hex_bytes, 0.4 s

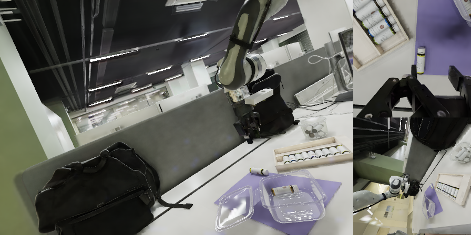R 242 244 739, -1 100 -1, -84 -1 -54, 48. Camera 411, -3 6 100, 93 37 0

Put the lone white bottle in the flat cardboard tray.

764801B3580280D7F76AF
